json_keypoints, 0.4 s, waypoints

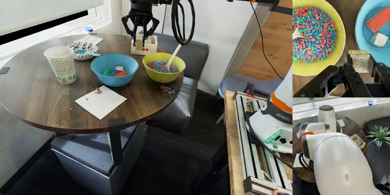R 558 -3 133, -2 8 -100, 87 50 2, 29. Camera 342 534 359, 22 -73 -65, -93 -36 9
{"arm": {"points": [560.7, -12.8, 252.2, 536.3, -15.0, 132.1, 579.2, 9.5, 133.1]}}

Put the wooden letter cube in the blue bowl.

{"arm": {"points": [590.3, 61.9, 229.1, 575.0, 67.6, 109.8, 592.3, 77.6, 109.7]}}
